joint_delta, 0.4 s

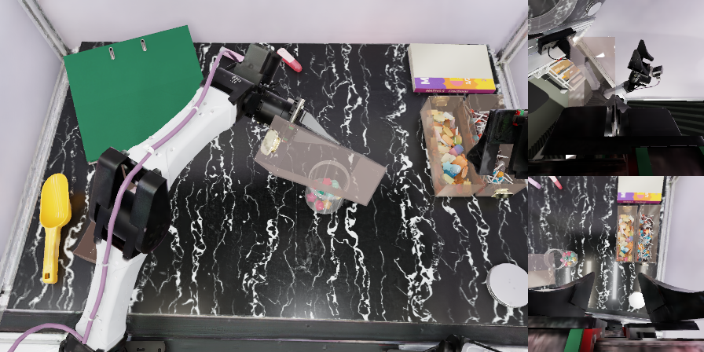R joints -18 76 75 -46 -18 -13, 334 -366 245, 71 9 -70, 6 -100 -7, 87. L joints -30 136 120 -44 75 -89, 353 -92 237, -37 -90 -22, 73 -43 53, 2. Camera 7 1 850, 41 3 -91, 3 -100 -2

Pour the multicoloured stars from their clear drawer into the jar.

L519385512314303697498
